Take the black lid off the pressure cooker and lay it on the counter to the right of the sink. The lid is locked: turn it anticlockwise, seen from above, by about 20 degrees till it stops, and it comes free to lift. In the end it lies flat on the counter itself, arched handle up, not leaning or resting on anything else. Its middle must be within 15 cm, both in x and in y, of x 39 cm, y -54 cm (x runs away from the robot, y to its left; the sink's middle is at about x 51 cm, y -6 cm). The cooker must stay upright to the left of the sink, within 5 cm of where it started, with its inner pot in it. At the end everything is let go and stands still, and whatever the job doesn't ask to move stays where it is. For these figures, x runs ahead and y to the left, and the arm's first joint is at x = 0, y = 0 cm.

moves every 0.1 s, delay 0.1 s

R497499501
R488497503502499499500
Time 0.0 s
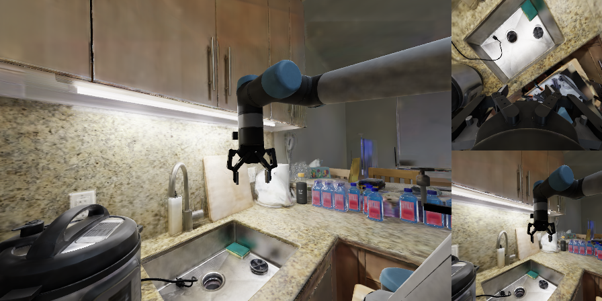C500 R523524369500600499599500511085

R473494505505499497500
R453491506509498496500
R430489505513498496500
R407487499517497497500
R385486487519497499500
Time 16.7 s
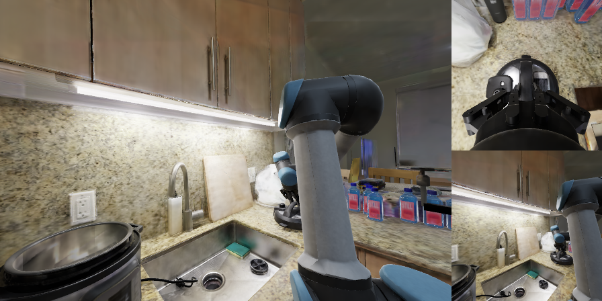C500 R599573472535589529564499423026

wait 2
R500501500
R500502500
R500503500
R500503500
R500504500
R500504499
R500504499
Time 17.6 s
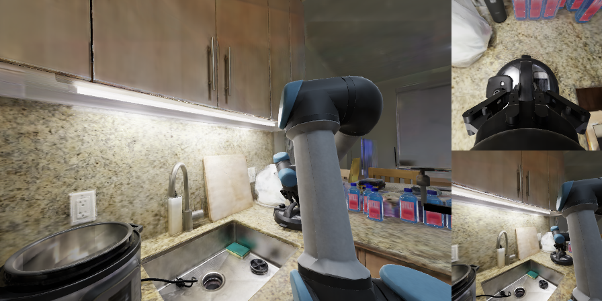C500 R599574473535589529564500423026

R500504499
R500504499
R500504499
R500504499
R500504500
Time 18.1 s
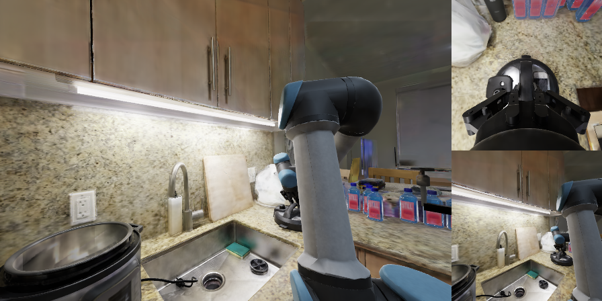C500 R599575472535589529564500423026

R500504500
R500504500
R500504499
R500505499
R500504499
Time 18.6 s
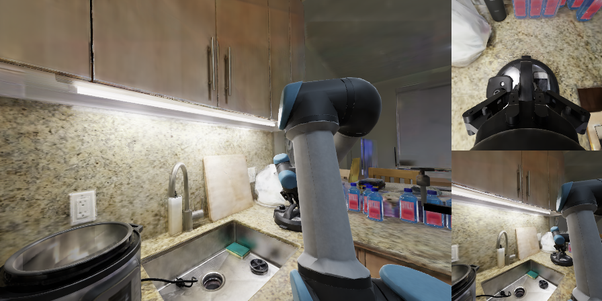C500 R599576473535589529564500423026

R500505499
R500505499
R500506498
R500500500500500500490
hold
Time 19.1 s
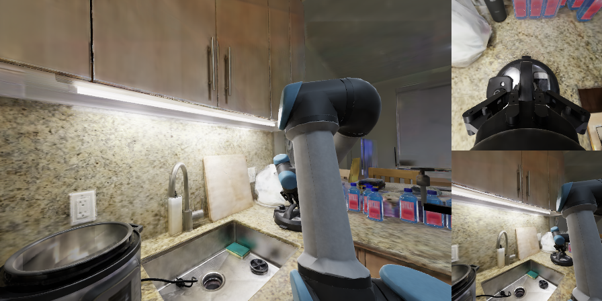C500 R599576473535589530564500423026

R500499499
hold
R500499499500500500540
R500499499500500500540
R500499499500500500540
R500499499500500500540
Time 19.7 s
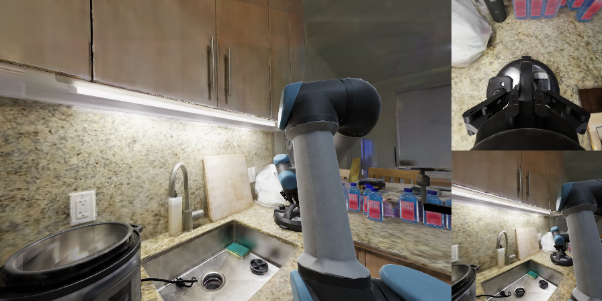C500 R599576473535589530564500423035

R497493497500500500540
R495488495500500500535
R488472490500500500520
R482458485499500500519
R475441480499500500510
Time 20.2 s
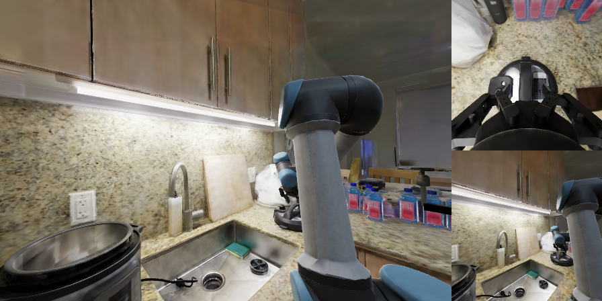C500 R598572471535589530564501423084

R470428476
R475441480
R481458486
R488476491
R493488496
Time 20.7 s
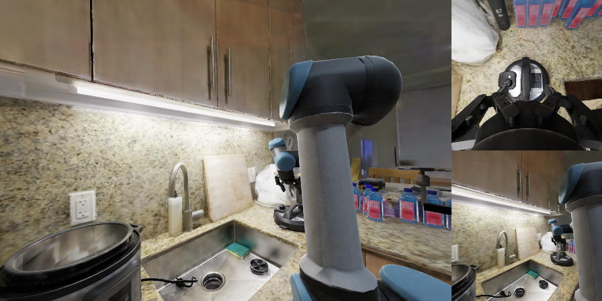C500 R592555466535589529564500423084

R496494498
R497497500
R498499500
hold
hold
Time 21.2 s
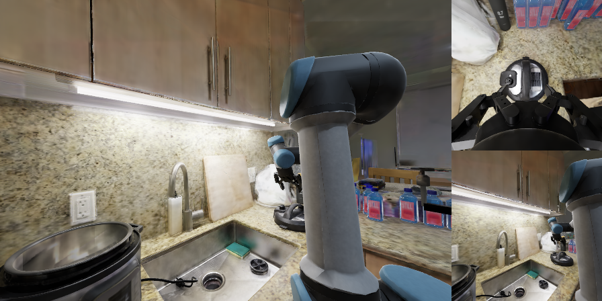C500 R591554465535589529564500423084

hold
hold
hold
hold
hold
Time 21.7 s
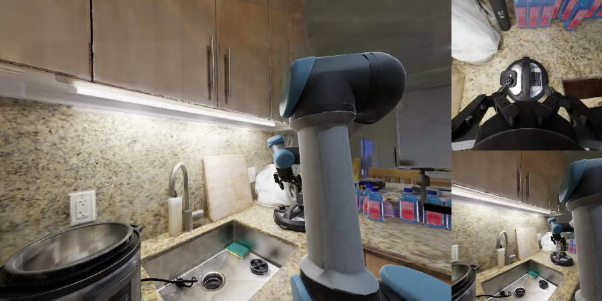C500 R590554465535589529564500423084

hold
hold
hold
hold
hold
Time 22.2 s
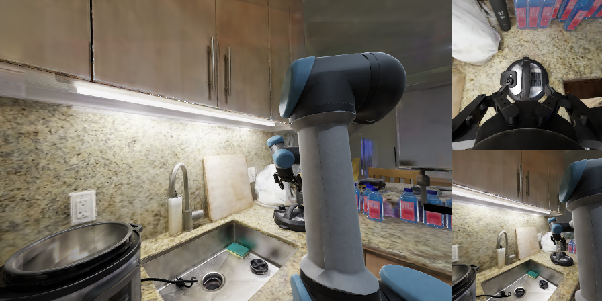C500 R590554465535589529564500423084

hold
hold
hold
hold
hold
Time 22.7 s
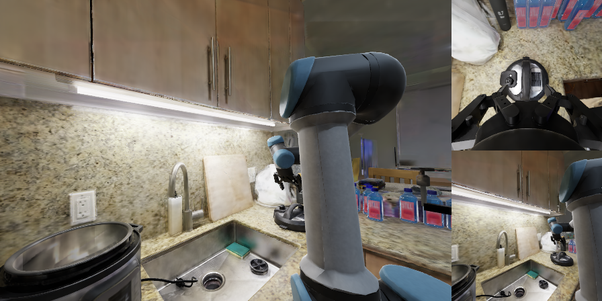C500 R590554465535589529564500423084

done
